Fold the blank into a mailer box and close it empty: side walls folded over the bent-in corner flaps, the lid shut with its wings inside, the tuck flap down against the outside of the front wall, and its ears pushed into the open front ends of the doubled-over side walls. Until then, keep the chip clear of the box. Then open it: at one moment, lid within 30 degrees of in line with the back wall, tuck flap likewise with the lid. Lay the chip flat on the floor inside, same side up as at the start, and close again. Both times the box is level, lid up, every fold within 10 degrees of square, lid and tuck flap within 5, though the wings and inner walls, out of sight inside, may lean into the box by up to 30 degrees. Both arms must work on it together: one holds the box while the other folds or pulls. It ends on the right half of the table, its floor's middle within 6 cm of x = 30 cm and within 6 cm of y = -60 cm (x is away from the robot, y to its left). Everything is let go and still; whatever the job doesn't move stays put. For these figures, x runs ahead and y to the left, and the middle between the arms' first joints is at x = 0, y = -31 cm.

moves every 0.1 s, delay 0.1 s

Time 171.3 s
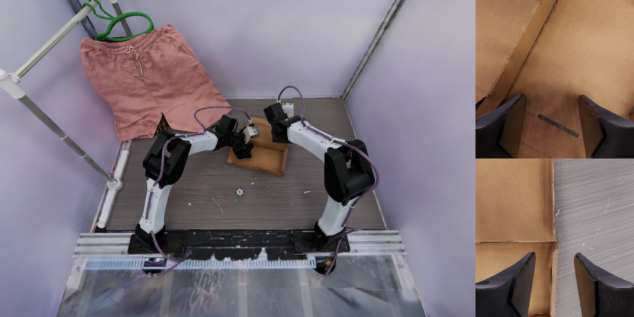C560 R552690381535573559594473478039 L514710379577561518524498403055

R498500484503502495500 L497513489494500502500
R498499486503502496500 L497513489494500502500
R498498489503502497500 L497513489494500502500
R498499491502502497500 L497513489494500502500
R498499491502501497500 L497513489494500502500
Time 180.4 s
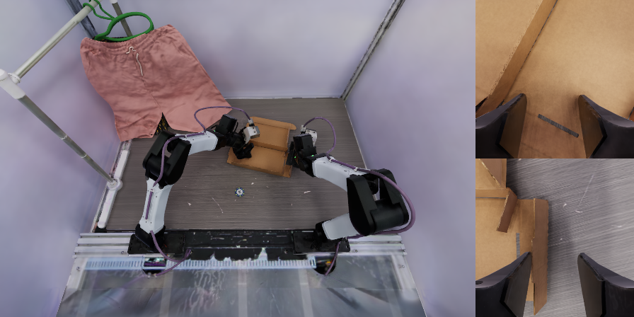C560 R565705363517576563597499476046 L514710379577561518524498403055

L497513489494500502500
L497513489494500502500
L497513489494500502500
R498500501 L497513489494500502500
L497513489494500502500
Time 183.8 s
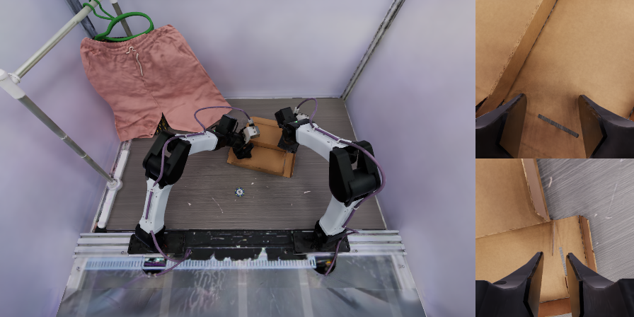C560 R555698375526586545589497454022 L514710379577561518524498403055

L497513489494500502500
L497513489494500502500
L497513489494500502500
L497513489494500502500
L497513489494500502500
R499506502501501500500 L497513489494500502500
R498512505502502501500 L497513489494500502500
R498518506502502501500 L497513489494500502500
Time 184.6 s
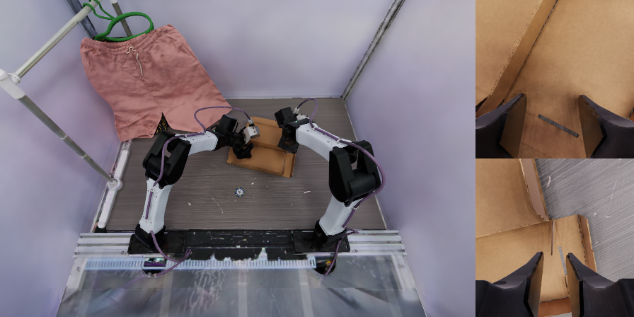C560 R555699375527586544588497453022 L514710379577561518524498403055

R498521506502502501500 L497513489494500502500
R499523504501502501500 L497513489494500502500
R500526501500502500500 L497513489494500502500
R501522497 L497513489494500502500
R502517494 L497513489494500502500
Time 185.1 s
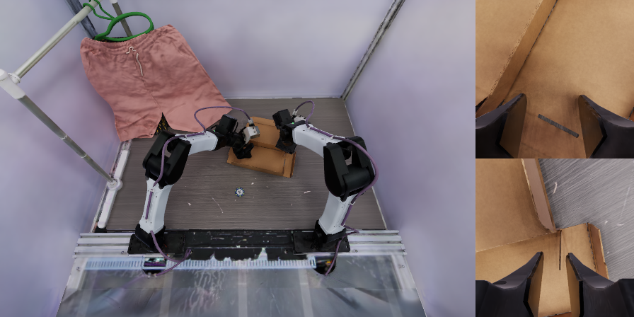C560 R554705378527586544587497451022 L514710379577561518524498403055

R502511494500501500486 L497513489494500502500
R501507496500500500486 L497513489494500502500
R502507496500500500490 L497513489494500502500
R502507496 L497513489494500502500
R502507496 L497513489494500502500
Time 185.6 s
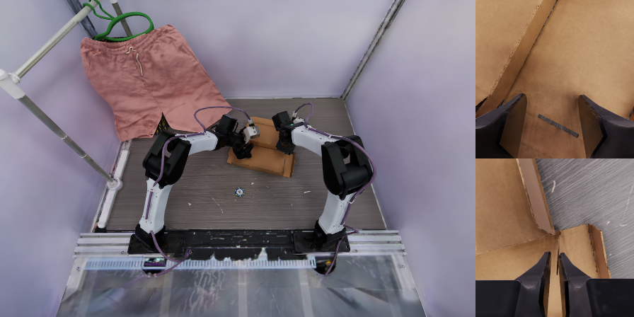C560 R554706377527586543587497450006 L514710379577561518524498403055

R502506496 L497513489494500502500
R501503498 L497513489494500502500
L497513489494500502500
R500499501501500500494 L497514489494500502500
R500499500500500500494 L497513489494500502500
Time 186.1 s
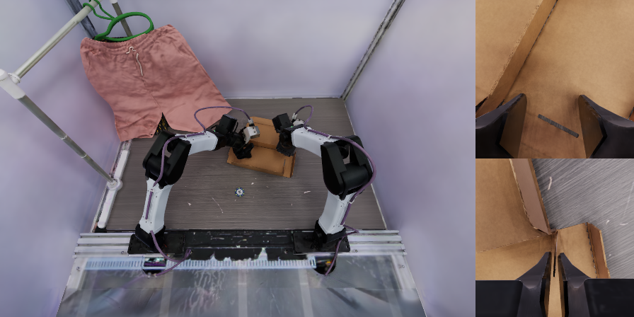C560 R555708376528586543587497450002 L514710379577561518524498403055

L497513489494500502500
L497513489494500502500
L497514488494500502500
R499499502501499500499 L497513489494500502500
R499498504 L497513489494500502500
R499497506506494498499 L497513489494500502500
R499496507509490497499 L497513489494500502500
R499497507512487497499 L497513489494500502500
R498496507513485496499 L497513489494500502500
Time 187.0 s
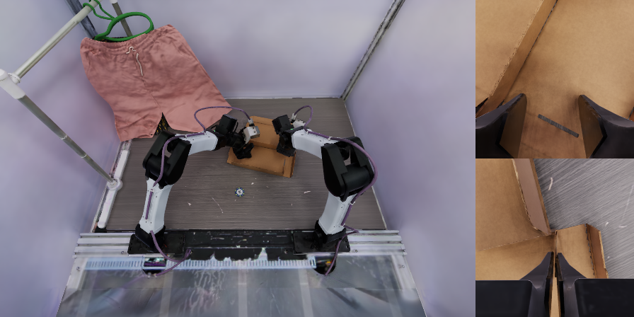C560 R555708376527583548589497455001 L514710379577561518524498403055

R498496507513485496499 L497513489494500502500
R498496507513485496499 L497513489494500502500
R499497506511487497499 L497513489494500502500
R499498504510488497499 L497513489494500502500
R499499503508489497499 L497513489494500502500
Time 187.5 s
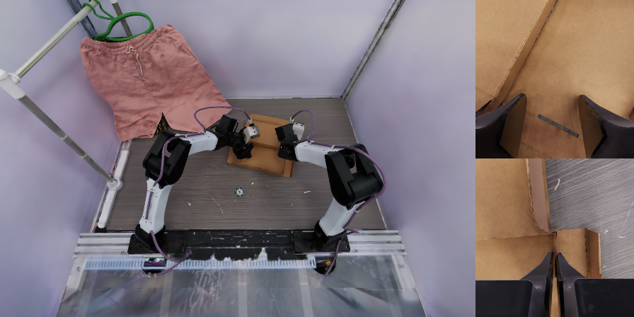C560 R555709375522576562595498468001 L514710380577561518524498403055

R500500501505493498499 L497513489494500502500
R500501499501495499499 L497513488494500502500
R500501499500497499499 L497513489494500502500
L497513489494500502500
L497513489494500502500
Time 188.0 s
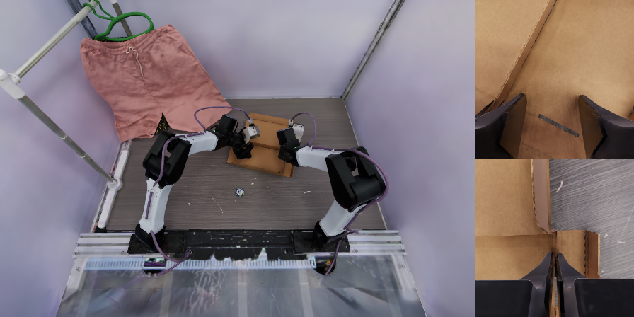C560 R556709375520573565596498472001 L514710380577561518524498403055

L497513489494500502500
L497513488494500502500
L497513488494500502500
L497513489494500502500
L497513489494500502500
L497513488494500502500
L497513488494500502500
R500500497497499501499 L497513488494500502500
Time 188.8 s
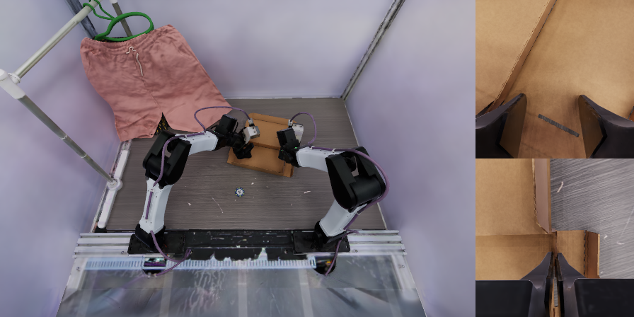C560 R556709375520573566596497474001 L514710380577561518524499403055

R500501496495499501499 L497513488493500502500
R499499497494499502499 L497513489494500502500
R499498498493499502499 L497513489494500502500
R499497498494500502499 L497513488494500502500
R498497499495500502499 L497513489494500502500
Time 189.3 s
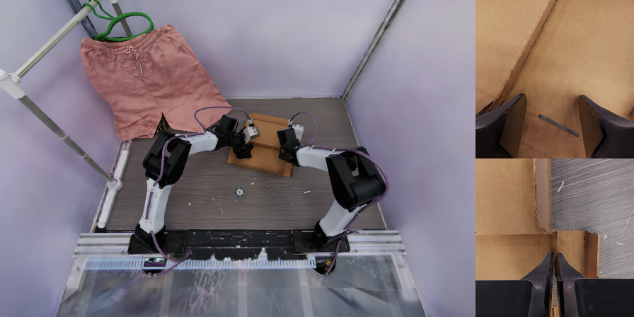C560 R556709375519574564597497475001 L514710380577561518524499403055

R498498500497501502499 L497513488493500502500
R498498500497501501499 L497513488493500502500
R498498500497501501499 L497513488493500502500
R498498500497501502499 L497513488494500502500
R498498501 L497513489494500502500
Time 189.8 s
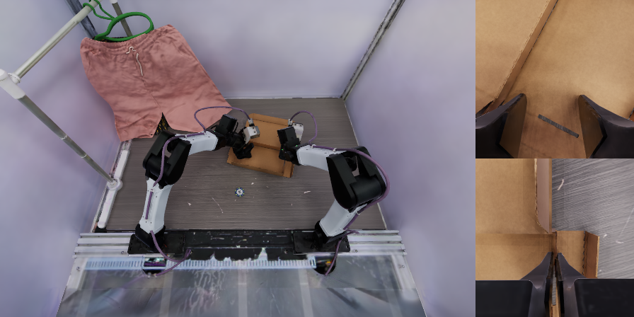C560 R556709375519576563597497475001 L514710380577561518524499403055

R498499501 L497514488493500502500
R498499502 L497513488493500502500
R499499503 L497513488493500502500
R499499504 L497513488493500502500
R499499504 L497513488493500502500
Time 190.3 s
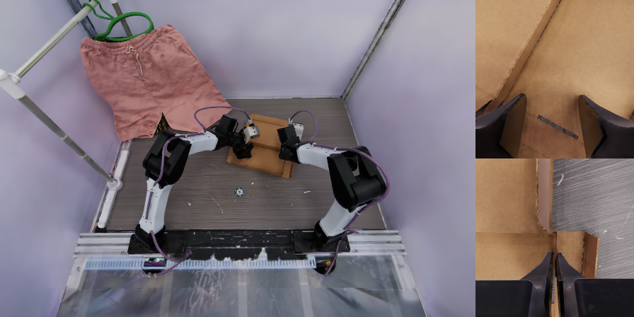C560 R556709374518577561597497475001 L514710380577561518524499403055

R499499504 L497513488493500502500
R499498504 L497513488493500502500
R499498504 L497513488493500502500
R499498504 L497513488493500502500
R499498504 L497513488493500502500
R499498504 L497513488493500502500
R499498503 L497513488493500502500
R499498503 L497513488493500502500
R499498503 L497513488493500502500
R499499503502500500515 L497513488493500502500
R499499503502500500515 L497513488493500502500
R499499502502500500513 L497513488493500502500
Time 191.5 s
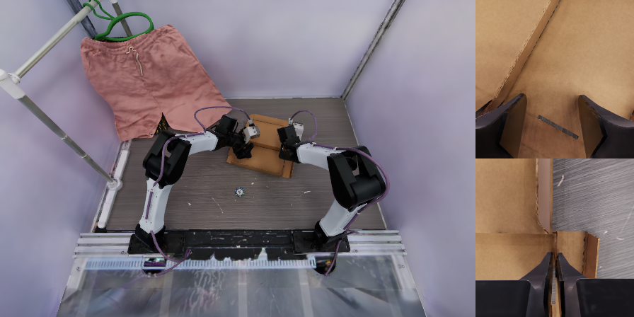C560 R555708375518577562597498474014 L514710380577561518524499403055

L497513488493500502500
R502501497 L497513488493500502500
R503501496 L497513488493500502500
R503501496 L497513488493500502500
R503502495498500498500 L497513488493500502500
R503503494497500498500 L497513488493500502500
R504497492496500498500 L497513488493500502500
R505490490495500498500 L497513488493500502500
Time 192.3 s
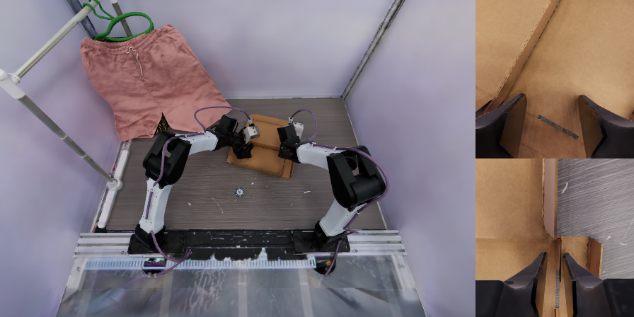C560 R555708376518576562597499474015 L514710380577561518524499403055

R504478491496500498500 L497513488493500502500
R501464495 L497513488493500502500
R504467490496500501515 L497513488493500502500
R508477482493500503515 L497513488493500502500
R512491472489500503510 L497513488493500502500
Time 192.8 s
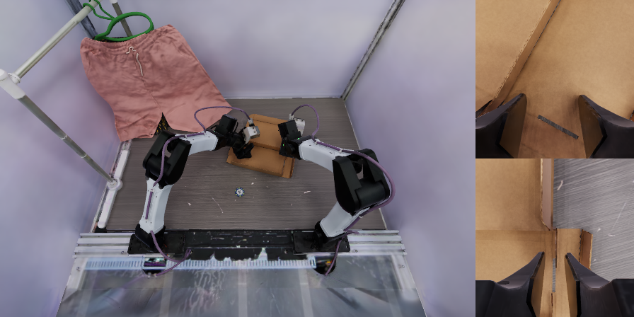C560 R555700374518578560597497475029 L514710380577561518524499403055

R513500469487500503500 L497513488493500502500
R511501471488500503500 L497513488493500502500
R509501474489500503500 L497513488493500502500
R508500477491500503500 L497513488493500502500
R508500479492500502500 L497513488493500502500
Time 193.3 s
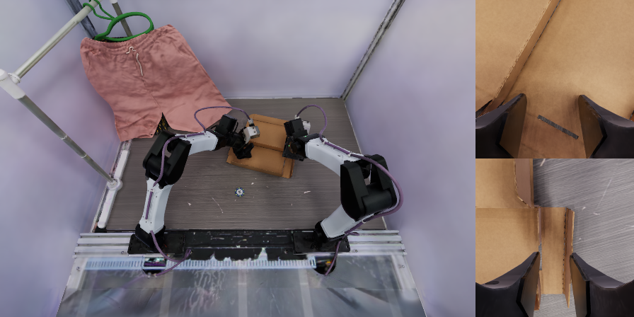C560 R559701367516585550596497474029 L514710380577561518524499403055

R507499481493500502500 L497513488493500502500
R507499482494500502500 L497513488493500502500
R506498486496500501500 L497514488493500502500
R505498490 L497513488493500502500
R503498492 L497513488493500502500
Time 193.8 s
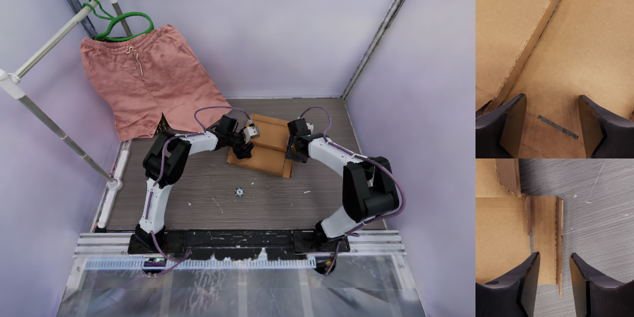C560 R561700365515587547596498473029 L514710380577561518524499403055

R503499492 L497513488493500502500
R503499492 L497513488493500502500
R503499492 L497513488493500502500
R503499492 L497513488493500502500
R502499492 L497513488493500502500
R502499493 L497513488493500502500
R502499494 L497513488493500502500
R501500496 L497513488493500502500
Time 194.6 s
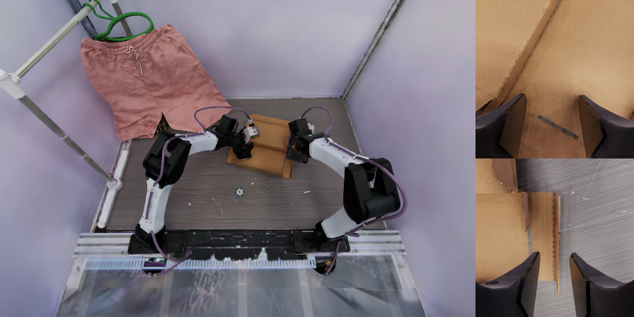C560 R561699363515588546596498473029 L514710380577561518524499403055

R501502497 L497513488493500502500
R500503497 L497513488493500502500
R500503498 L497513488493500502500
R500503498 L497513488493500502500
R500502499 L497513488493500502500
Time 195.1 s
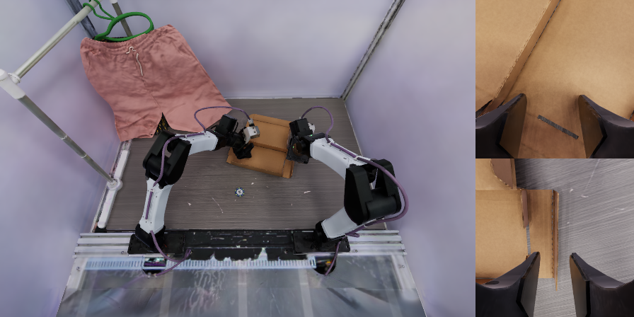C560 R562699363515588545596497473029 L514710380577561518524499403055

L497513488493500502500
L497513488493500502500
L497513488493500502500
R500505503502501500492 L497513488493500502500
R499509505503501501492 L497513488493500502500
R499513506504501501494 L497513488493500502500
R499514509505501501500 L497513488493500502500
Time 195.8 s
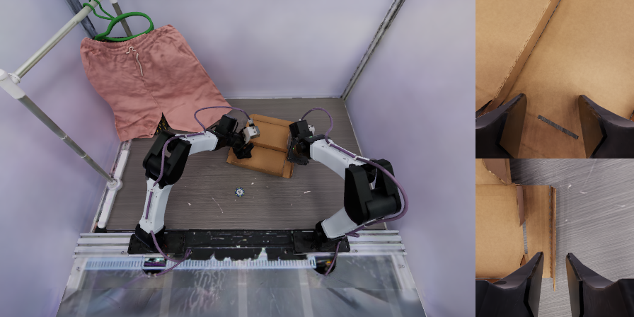C560 R562702361515588545596497473022 L514710380577561518524499403055

R499515510504501501500 L497513488493500502500
R499517509503501501500 L497513488493500502500
R500514508 L497513488493500502500
R500511505 L497513488493500502500
R500506506502501500486 L497513488493500502500
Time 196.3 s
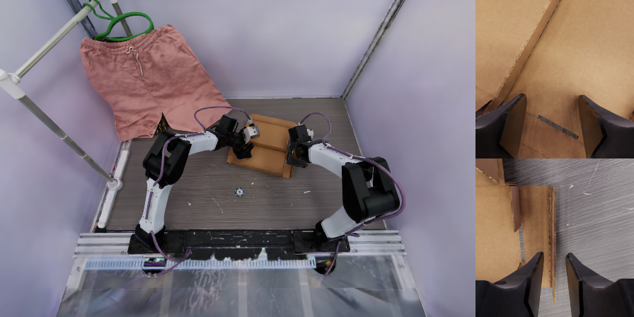C560 R562706361515588546596498473022 L514710380577561518524499403055

R499503507502501500486 L497513488493500502500
R499502507502501500491 L497513488493500502500
R500503507 L497513488493500502500
R500503507 L497513488493500502500
R500503506 L497513488493500502500
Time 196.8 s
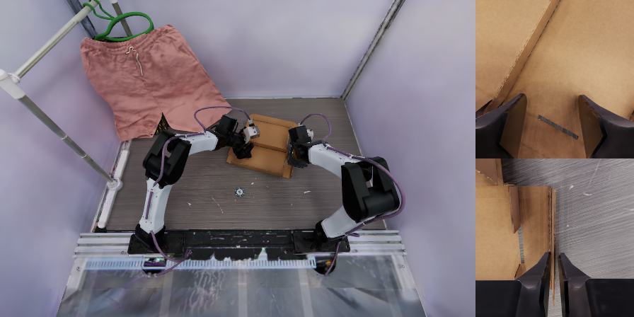C560 R562707362515587547596498473006 L514710380577561518524499403055

R500501504501501500493 L497513488493500502500
R501500503501501500493 L497513488493500502500
R501499502 L497513488493500502500
R501499502 L497513488493500502500
R501499502 L497513488493500502500
R501499502 L497513488493500502500
R501499501500501499499 L497513488493500502500
R502499500 L497513488493500502500
R502497499499501496499 L497513488493500502500
R502495498497502494499 L497513488493500502500
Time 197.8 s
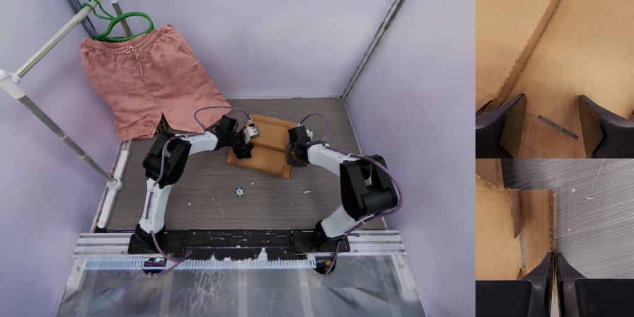C560 R562708362515587547596498473001 L514710380577561518524499403055

R501492498497502491499 L497513488493500502500
R500487499496502489499 L497513488493500502500
R498484499496502488499 L497514488493500502500
R496483500496502488499 L497513488493500502500
R495484500497502488499 L497513488493500502500
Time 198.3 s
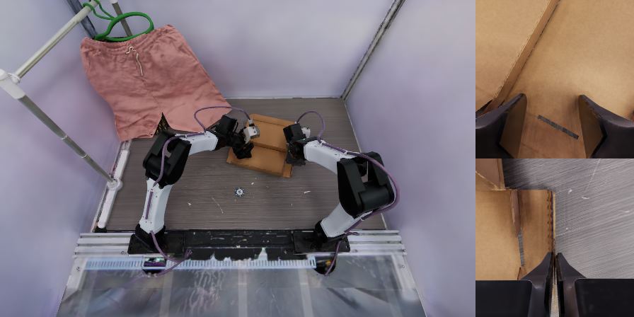C560 R562705363524587543595487473001 L514710380577561518524499403055

R493485500497502489499 L497513488493500502500
R492486501497502489499 L497513488493500502500
R491486501497502489499 L497513488493500502500
R490487501497502489499 L497513488493500502500
R490488501498502489499 L497513488493500502500
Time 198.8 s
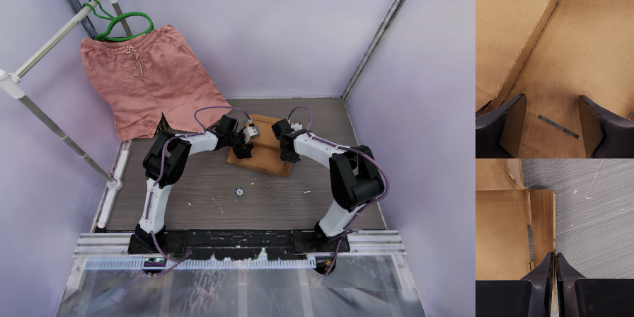C560 R557702364534585541593475474001 L514710380577561518523499403055

R491489500498502489499 L496514488493500502500
R493490500498502490499 L496513488493500502500
R496491499498502491499 L497513488493500502500
R497492499499502492499 L497513488493500502500
R497492500499502493499 L497513488493500502500
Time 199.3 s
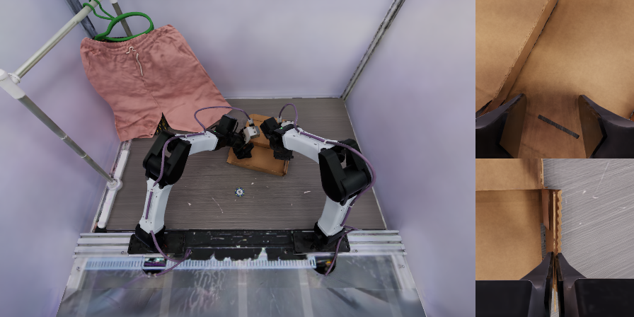C560 R554701366541583539591467475001 L514710380577561518523499403055

R495492501500502494499 L497513488493500502500
R495492501500501495499 L496513488493500502500
R497493501501501497499 L497513488493500502500
R500492500501501497499 L497513488493500502500
R500492500501501497499 L496513488493500502500
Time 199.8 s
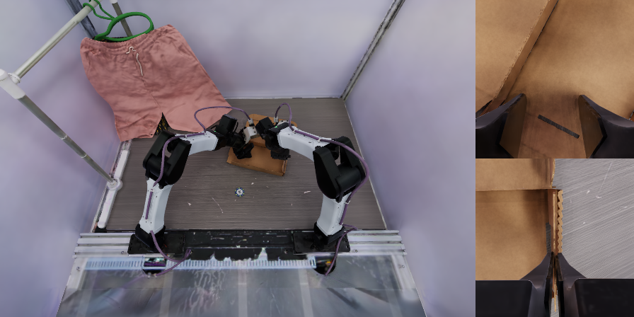C560 R552701366543582538590464475001 L514710380577561518523499403055

R500492500501501497499 L496513488493500502500
R500492500501501497499 L496513488493500502500
R501493500 L496513488493500502500
R501494500 L497513488493500502500
R502497500 L497513488493500502500
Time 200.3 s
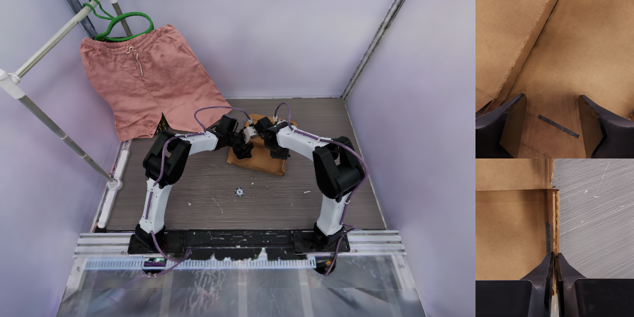C560 R552700366545581538589463475001 L514710380577561518523499403055

R501498500 L497513488493500502500
L497513488493500502500
L496514488493500502500
L497513488493500502500
L497513488493500502500
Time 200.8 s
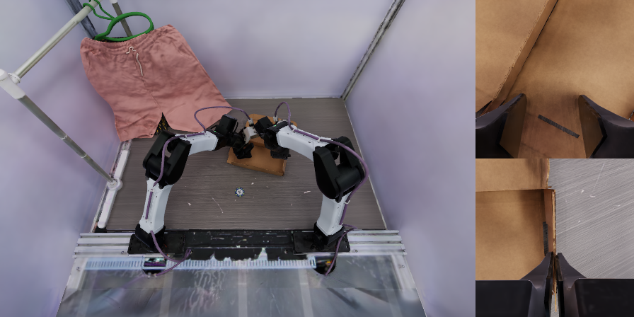C560 R552700366546580538589462474001 L514710380577561518523499403055

R500500501500500500540 L496513488493500502500
R499500501500500500540 L497513488493500502500
R499500500499499501540 L496513488493500502500
R499503498498498501523 L496513488493500502500
R499504496497498501519 L496513488493500502500
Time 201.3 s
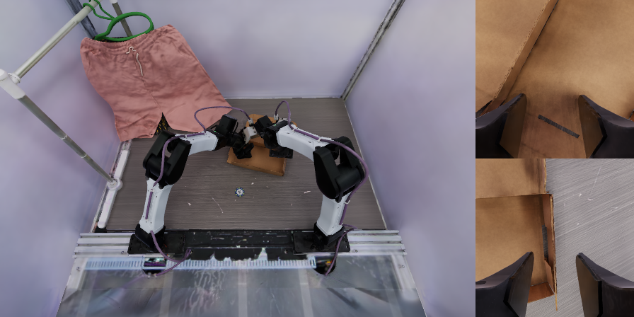C560 R552699367547579539588462472052 L514710380577561518523499403055

R499504496497498501510 L497513488493500502500
R499504497497498501500 L497513488493500502500
R499504497 L496513488493500502500
R499503497 L496513488493500502500
R497504498499499502500 L497513488493500502500
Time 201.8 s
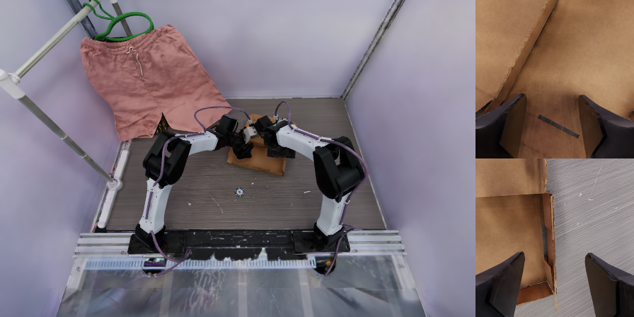C560 R552699367546580539589462474061 L514710380577561518523499403055

R496504501500499503500 L497513488493500502500
R494502503503499509500 L497513488493500502500
R493501504507498514500 L497513488493500502500
R495499503509498518500 L497513488493500502500
R497491504511499520500 L496513488493500502500
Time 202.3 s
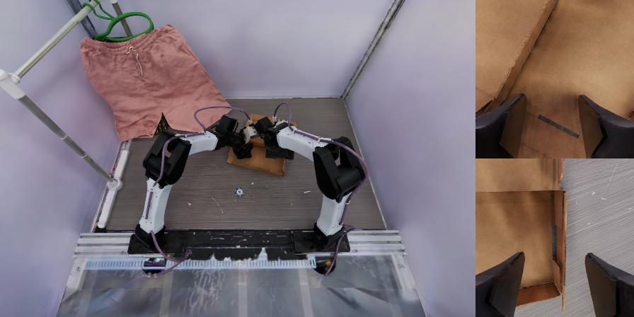C560 R550702365538583540592469476061 L514710380577561518523499403055

R497484509514500522500 L497513488493500502500
R495484511514499523500 L496513488493500502500
R497489506513499521500 L497513488493500502500
R499491504511499520500 L497513488493500502500
R500492503509500513500 L497513488493500502500
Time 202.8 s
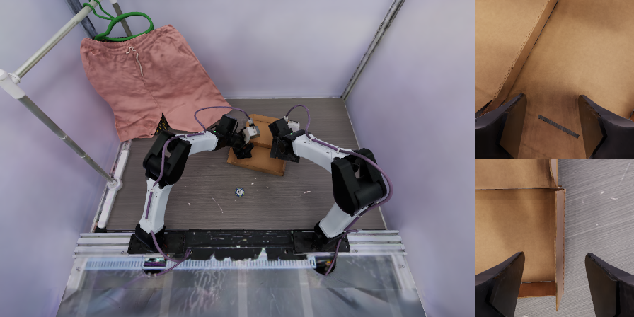C560 R552701365520585549596493473061 L514710380577561518523499403055

R500492504506500508500 L496513488493500502500
R498492505505501505500 L496513488493500502500
R499494504504501503500 L497513488493500502500
R494495505504501503500 L496513488493500502500
R489495506504502503500 L496513488493500502500
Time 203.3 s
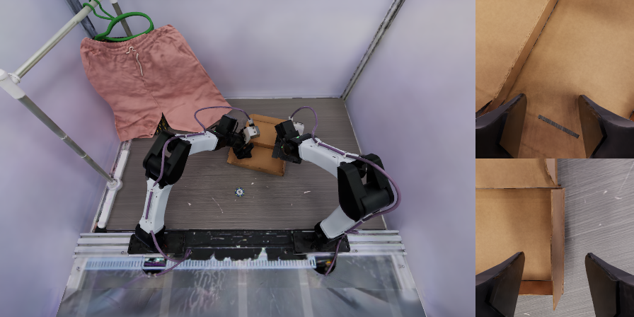C560 R551700365516585551596499473061 L514710380577561518523499403055

R483495508504502503500 L497513488493500502500
R479495510504502502500 L497513488493500502500
R478496513504502502500 L497513488493500502500
R481495515505503502500 L496513488493500502500
R486495514505503501500 L496513488493500502500
R490494512505503501500 L496513488493500502500
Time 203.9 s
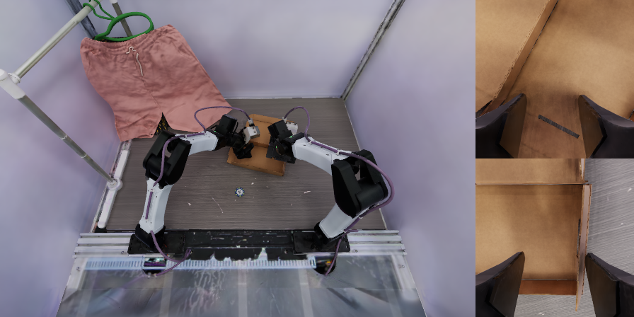C560 R545701366514585551597500474061 L514710380577561518523499403055

R490495512505503501500 L497513488493500502500
R491496512505503501500 L497513488493500502500
R491498512505503501500 L496513488493500502500
R491499512505502501500 L496513488493500502500
R493496512505502502500 L497513488493500502500
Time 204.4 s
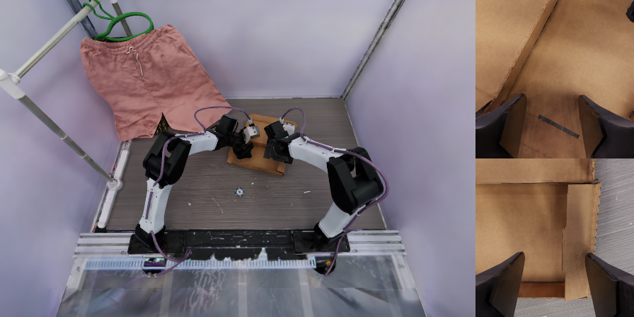C560 R543703366515585550597499474061 L514710380577561518523499403055

R494494511505502502500 L497513488493500502500
R495493511505502502500 L497513488493500502500
R495493511505502502500 L496513488493500502500
R495493511505502502500 L497513488493500502500
R495493511505502502500 L497513488493500502500
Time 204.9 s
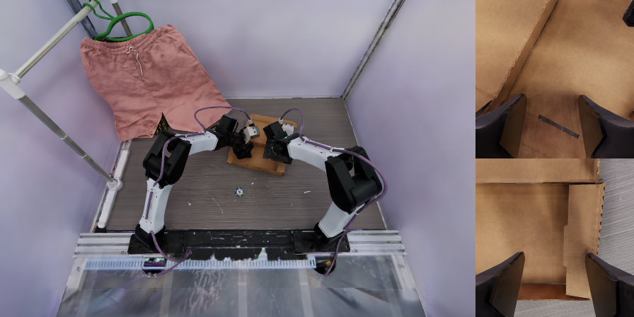C560 R543704367514585550597499474061 L514710380577561518523499403055

R496493510504502501500 L496513488493500502500
R497494507503502501500 L496513488493500502500
R499497504 L496513488493500502500
L497513488493500502500
L497513488493500502500
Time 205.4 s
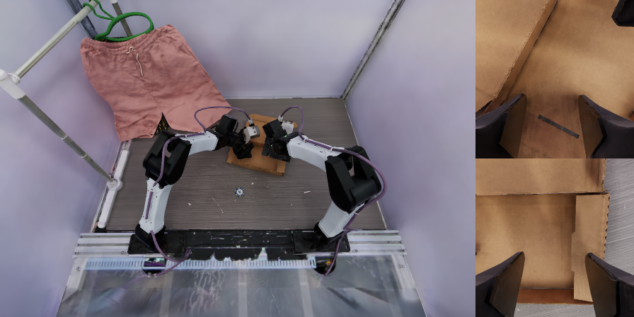C560 R541702370514583553596502472061 L514710380577561518523499403055

L496513488493500502500
L496513488493500502500
L497513488493500502500
L497513488493500502500
L496513488493500502500
L496513488493500502500
R504495497500499499500 L497513488493500502500
R507489496 L497513488493500502500
R513488496502499497474 L496513488493500502500
R519487496505498496474 L496513488493500502500
R525487494506498495482 L497513488493500502500
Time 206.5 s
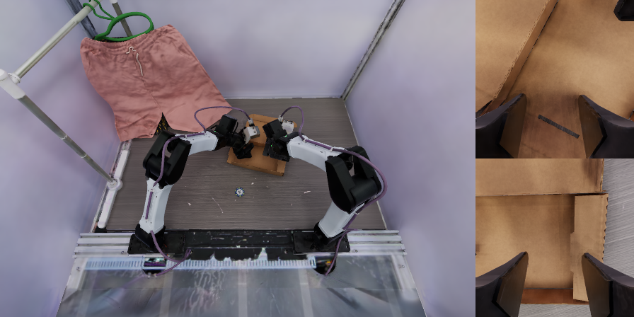C560 R542701370514583554596501473036 L514710380577561518523499403055

R529491491507498495500 L497513488493500502500
R530494491506499494500 L496513488493500502500
R530497492506499494500 L496513488493500502500
R522497494504500496500 L497513488493500502500
R515497496503500498500 L496513488493500502500
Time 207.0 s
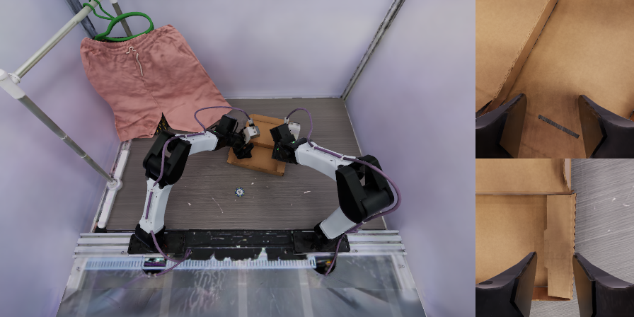C560 R550700366518579559597497474036 L514710380577561518523499403055

R509496499 L496513488493500502500
R506496500503500500500 L497513488493500502500
R507505500 L497513488493500502500
R507512500 L496513488493500502500
R508514498 L497513488493500502500
